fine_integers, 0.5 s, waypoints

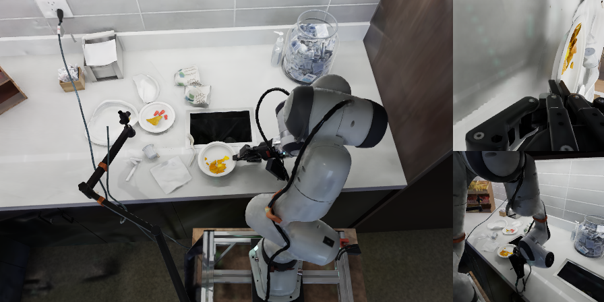R 349 135 41, 1 86 -51, -2 51 86, 5. Camera -231 168 1257, 45 0 -89, 1 -100 0
34943,13458,4070,-228,27203,15406,533

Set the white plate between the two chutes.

34579,13561,5293,-41,27290,15676,18
